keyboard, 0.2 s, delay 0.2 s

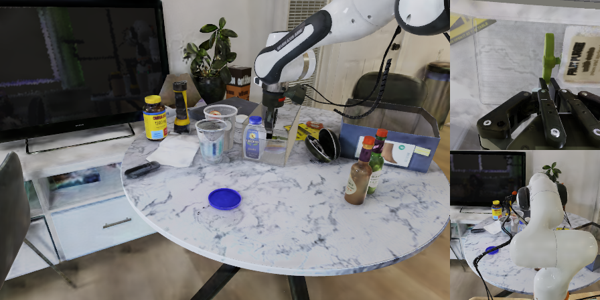R 163 419 927, -1 100 2, -32 1 -95, 10. Camera 460, 0 46 89, 100 -1 0

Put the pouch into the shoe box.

> d2 r51 x10
